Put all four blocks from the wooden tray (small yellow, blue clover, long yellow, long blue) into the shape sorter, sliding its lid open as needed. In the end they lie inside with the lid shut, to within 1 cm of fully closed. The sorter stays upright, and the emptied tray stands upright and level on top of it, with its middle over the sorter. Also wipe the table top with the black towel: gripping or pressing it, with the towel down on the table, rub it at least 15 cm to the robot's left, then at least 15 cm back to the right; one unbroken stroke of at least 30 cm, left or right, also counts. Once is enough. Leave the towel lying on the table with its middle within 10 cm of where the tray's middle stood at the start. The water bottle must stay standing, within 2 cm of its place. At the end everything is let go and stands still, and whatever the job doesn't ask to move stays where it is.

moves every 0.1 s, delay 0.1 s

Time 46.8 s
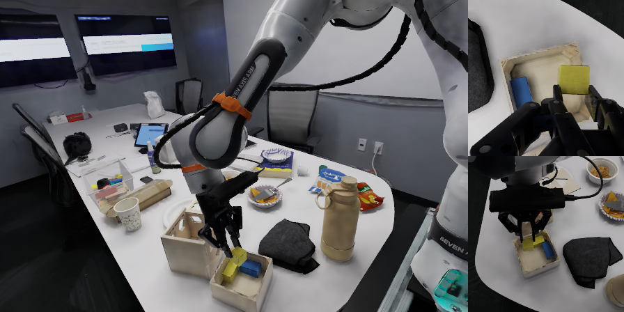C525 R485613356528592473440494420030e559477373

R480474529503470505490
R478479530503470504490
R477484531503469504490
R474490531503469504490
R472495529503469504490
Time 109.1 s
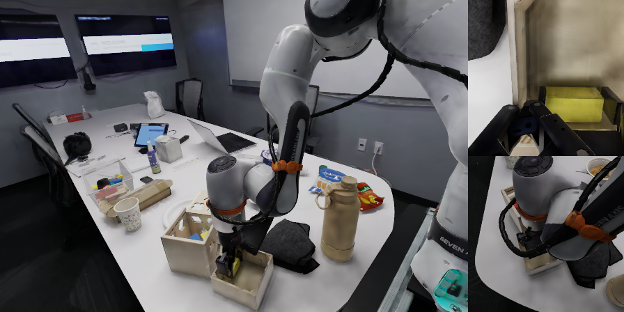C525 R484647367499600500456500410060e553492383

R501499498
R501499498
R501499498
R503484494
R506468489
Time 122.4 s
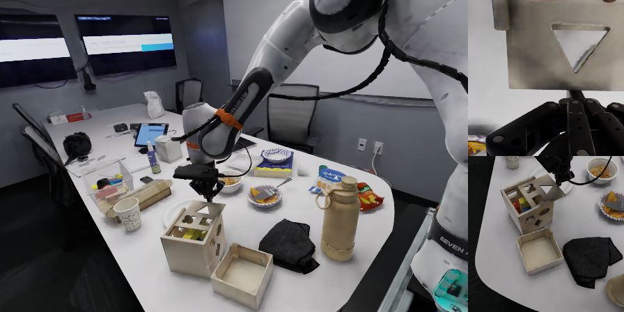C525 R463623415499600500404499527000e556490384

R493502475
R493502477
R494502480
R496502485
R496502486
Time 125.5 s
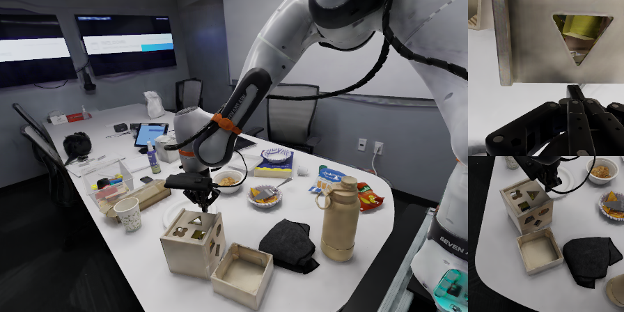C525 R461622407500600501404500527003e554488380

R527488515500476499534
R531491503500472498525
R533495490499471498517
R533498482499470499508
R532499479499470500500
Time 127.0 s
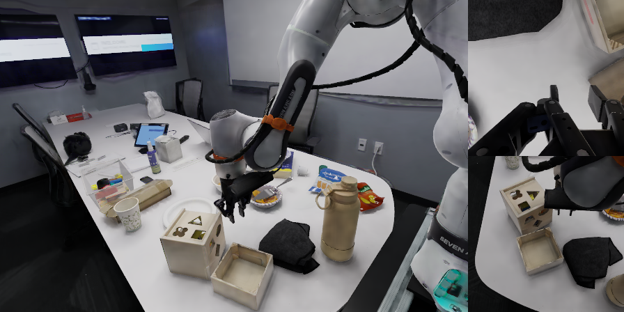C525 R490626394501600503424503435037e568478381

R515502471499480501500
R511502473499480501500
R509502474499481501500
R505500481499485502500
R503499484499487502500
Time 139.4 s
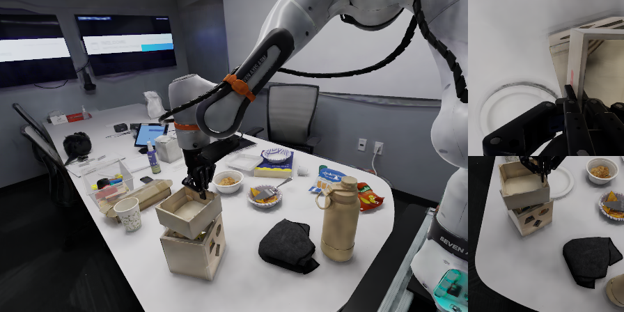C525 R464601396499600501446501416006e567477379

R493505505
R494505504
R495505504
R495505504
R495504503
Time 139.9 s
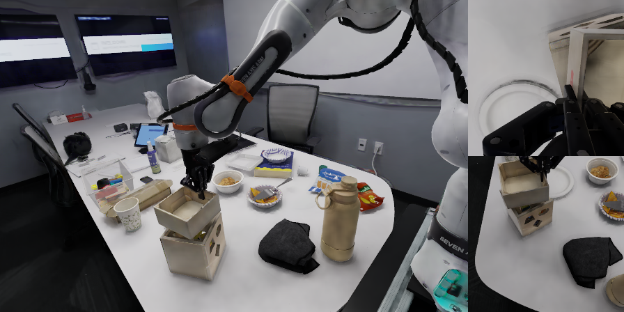C525 R463602397500600501445500416006e566479380

R496503502
R498502501
hold
hold
hold
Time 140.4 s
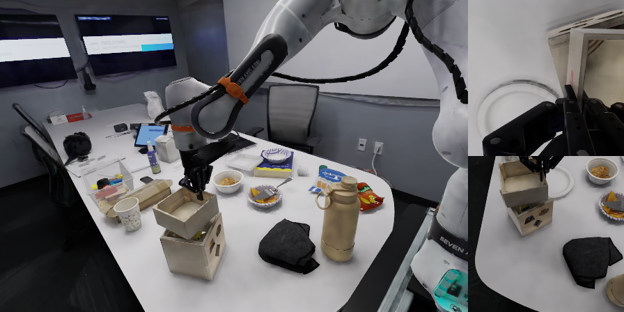C525 R461603397500600499444499417006e565480382

R501498499
R501498500
R501498500
R502498500
R502498500
R502498500
R502498500
R502498500
R502499500
R502499500
R502500499
R502500499
R502501499
hold
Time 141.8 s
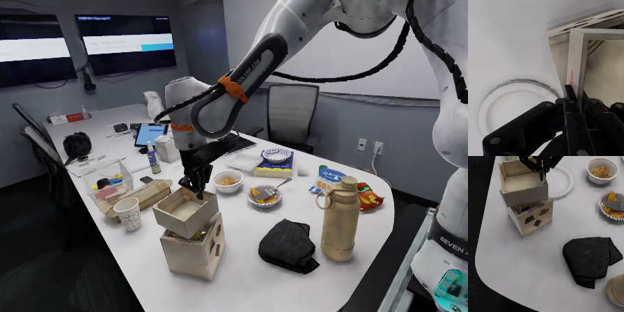C525 R462602397500600500445500417006e565480381

hold
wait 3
R500506500
R501512500
R501516500
R499516500
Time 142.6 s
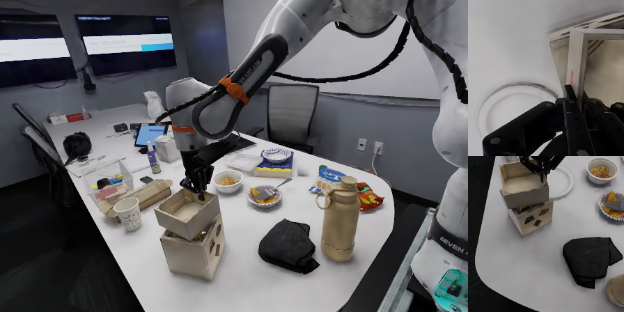C525 R463604397502600500445501417006e565480381

R495516499
R492516498
R490516497
R489517497500501503495
R489515497500501503495
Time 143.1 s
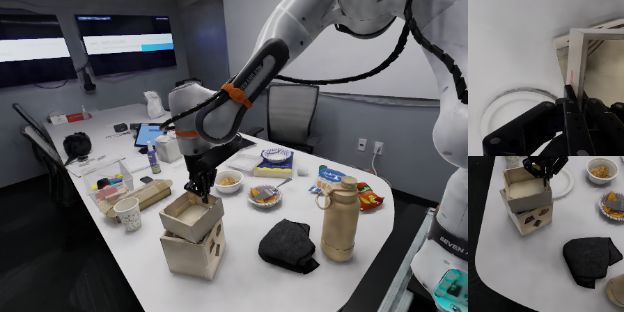C525 R465607398503600500445502416006e565481382

R489512498500501503495
R489509498500501503495
R490509498
R490509497
R490509497
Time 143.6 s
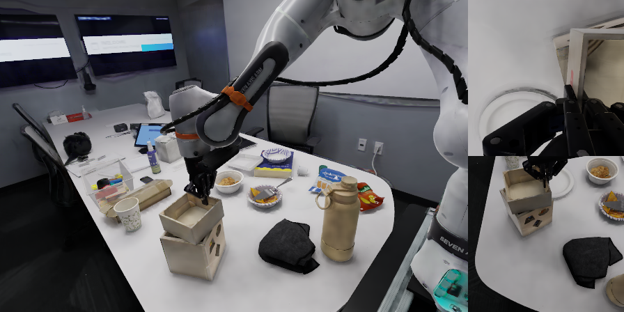C525 R464608398502600501445502416006e564482382

R492506497
R494503498
R496501499499501500527
R496501500499501500527
R496501500499501500525
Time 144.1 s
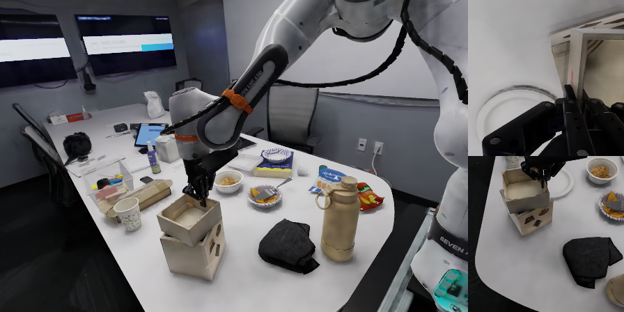C525 R463609397501600501445501417016e564482382

R497501500499500500516
R497500501499500500508
R497500501
R497500501
hold
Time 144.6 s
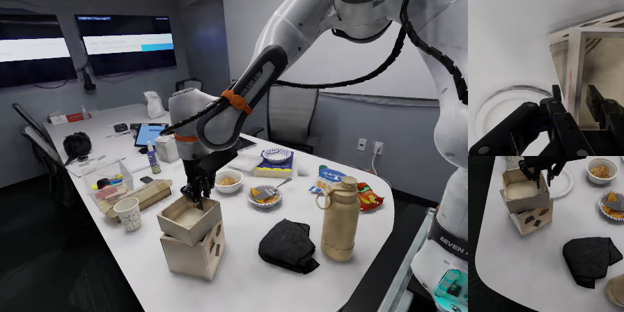C525 R462609397500600500444500417033e563483383

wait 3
R502499500
R502499500
R502499500
R502499500
R502499500
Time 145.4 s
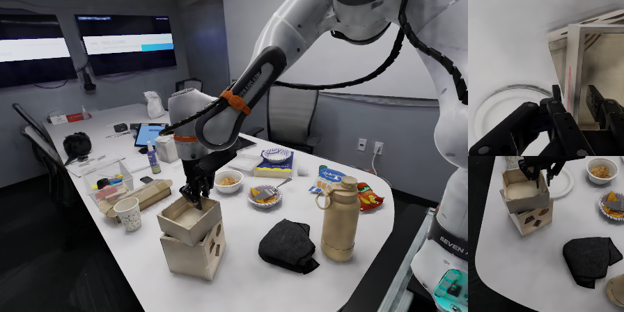C525 R462610397500600500444500417033e563483383

hold
hold
hold
hold
hold
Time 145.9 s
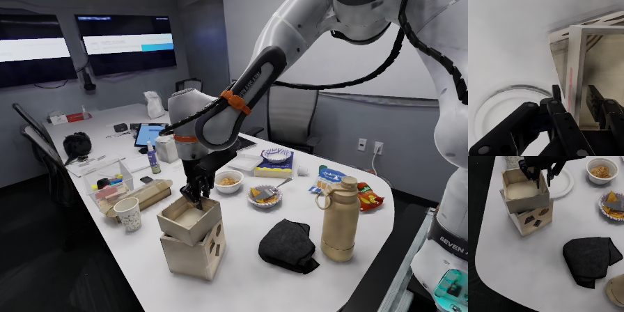C525 R462610397501600500445500417033e564483383

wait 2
R500484499
R500469499
R509456502499500497500
R520448505499500494500
R534464509499499492528
R544483512499499491528
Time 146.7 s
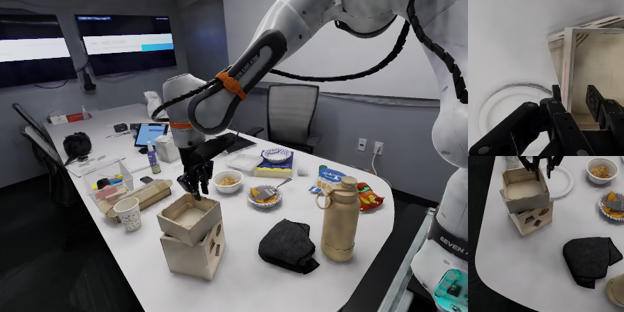C525 R464597398505600498445501416035e566479381

R549501512499499492526
R552512509498499492517
R553516507498499492509
R552515505498499492500
R551516503498499493500
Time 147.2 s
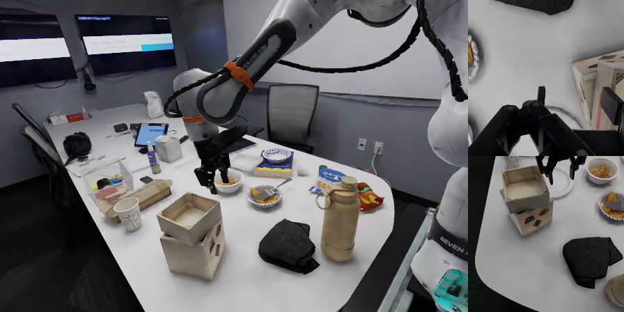C525 R481600402516599496447505415061e572476380

R550518501498499493500
R550519499499499494500
R548523496498499495500
R547525494498499496500
R544527493498499498500
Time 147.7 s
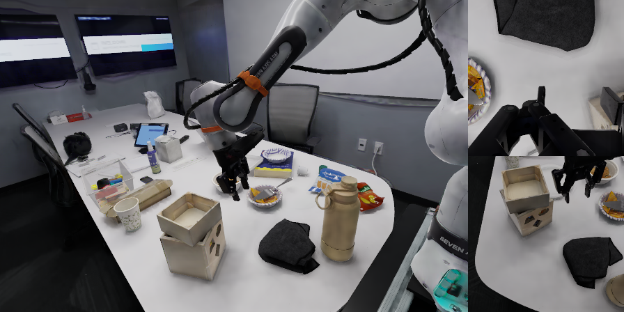C525 R497608401526596491449506414061e575475382

R542529492498499499500
R540531492499499500500
R539532492499499500500
R538533492499499500500
R537533492499499501500
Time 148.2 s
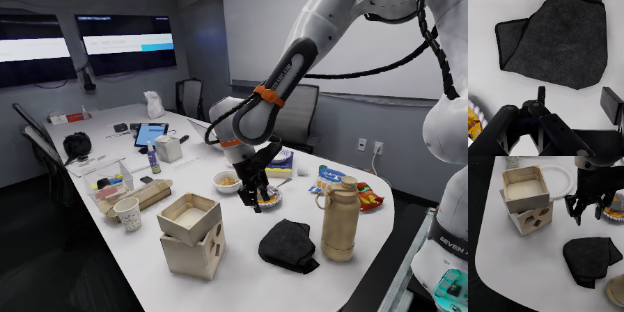C525 R513618397531594486449504414061e578476383

R533532492499498501500
R523526494
R519524494499499502500
R515521495499499503500
R513520496499499503500
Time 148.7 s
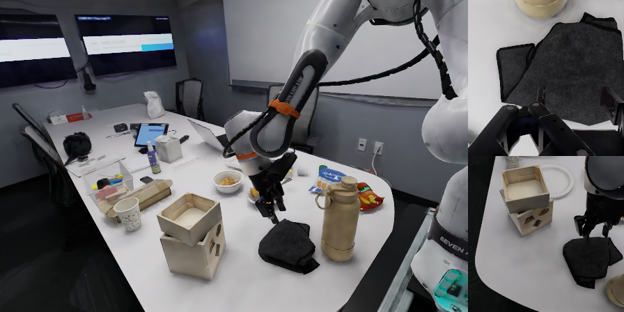C525 R524626394534592483450503413061e580477385

R512519497500499503500
R509517497500499503500
R507515497500499503500
R505513498500499504500
R505513498500499504500
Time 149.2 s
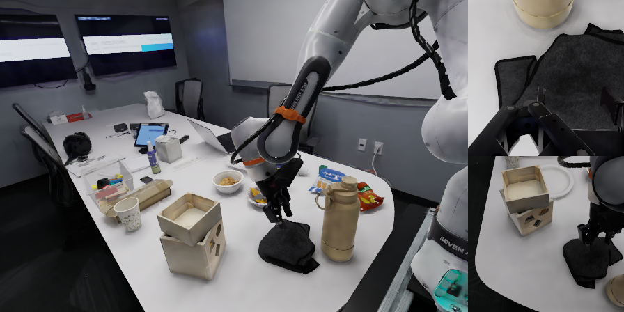C525 R529630392535592481450501413061e581479387

R505513499501499504500
R505513499501500503500
R503511499501500503500
R500509499501500504500
R498507500501500504500
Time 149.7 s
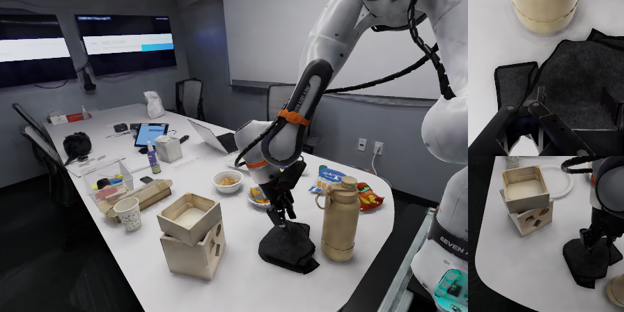C525 R531632392536591480451501413061e581479388

R497506500501500504500
R498506501501500504500
R498506501501500504500
R499506500501500503500
R500504500
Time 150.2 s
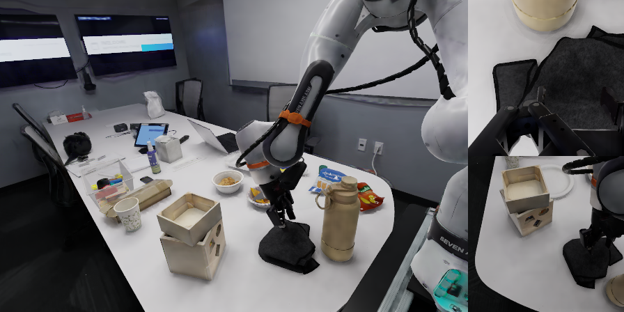C525 R530633392533592481451500413061e581480388

R499502499
hold
hold
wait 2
R499502500
R499505500
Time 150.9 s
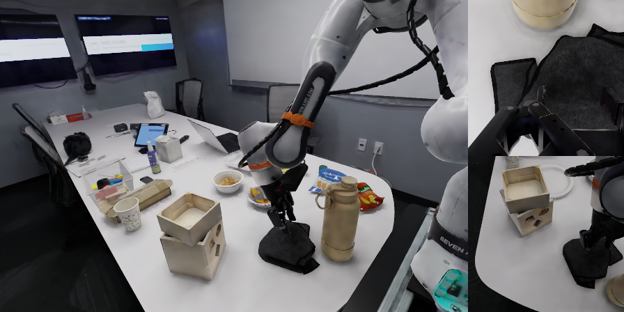C525 R530634392532593481451499413061e582480389

R499508500
R499511500
R499512500
R498513501
R497513501
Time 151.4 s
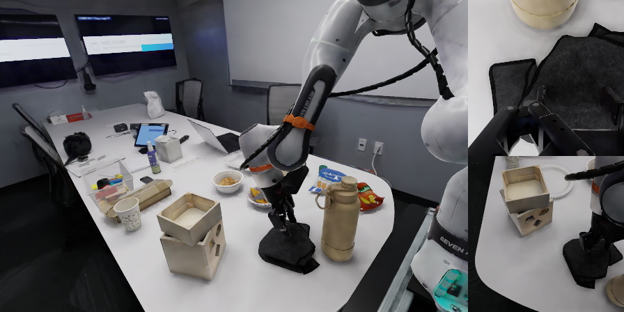C525 R531636391532593481451499413061e582482390

R497513502
R496513503
R496511503
R496511503
R497511503
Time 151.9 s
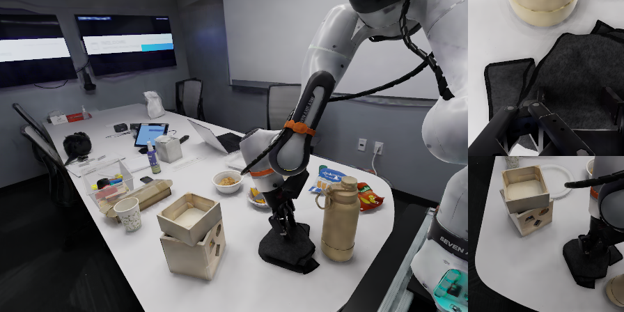C525 R531640391532593481451499413061e580484392

R497512503
R497513503
R497513503
R497514503
R497514503
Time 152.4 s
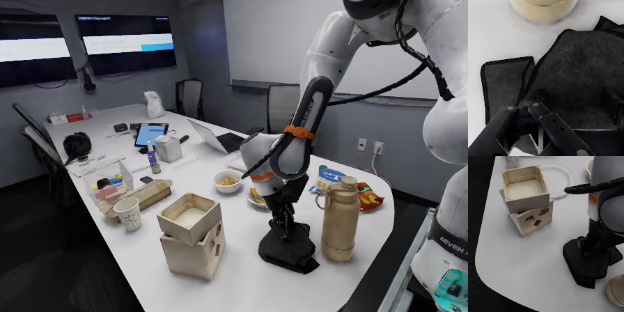C525 R531643391532593481451499413061e579487394

R497514503
R497514503
R497514503
R500500500
hold
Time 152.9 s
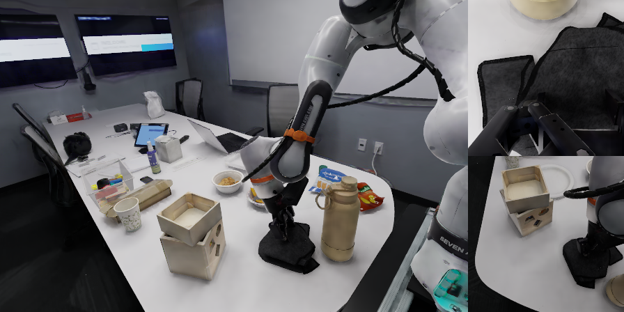C525 R531645391533593481451500413061e578488394

hold
hold
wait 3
R489500490501500501500
R479501479501500502500
R477501477
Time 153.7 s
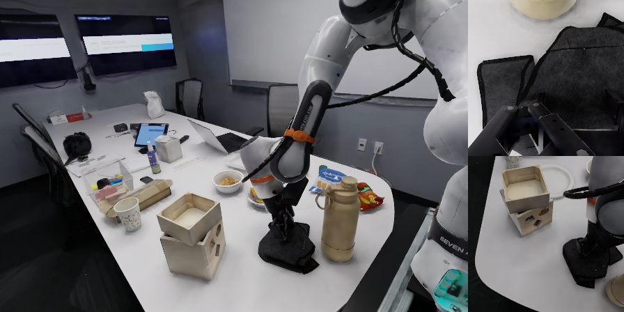C525 R530645390532593482450500413061e577488394

R472502470502500503500
R469504467502500503500
R474505471502500503500
R473506469502500503500
R471507468502500503500
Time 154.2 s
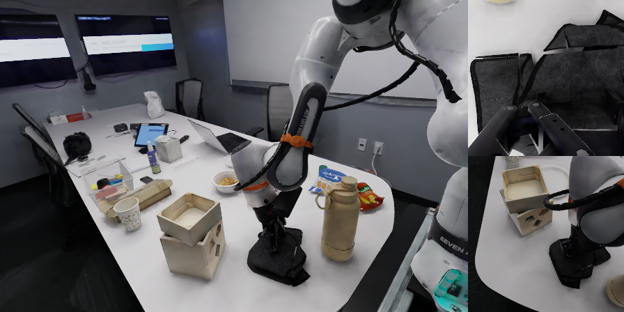C525 R519645380528595484451500413061e571488392

R476507472
R473508469501500502500
R470508468501500503500
R473509472
R470508471501500503500
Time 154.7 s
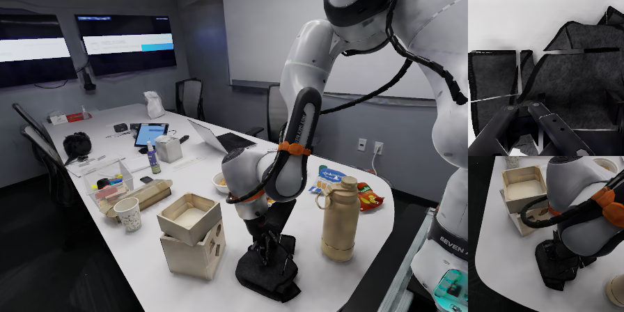C525 R510646369524596487451500413061e565490389

R467509469501501503500
R471509473
R469510470501501502500
R466511468501500503500
R470511472
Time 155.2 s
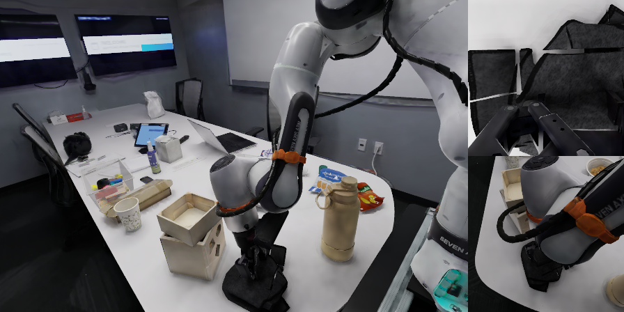C525 R500646360520597489451500413061e558491386

R468512469501500502500
R467512467501501502500
R471512471
R469512468501501502500
R467512467501501503500
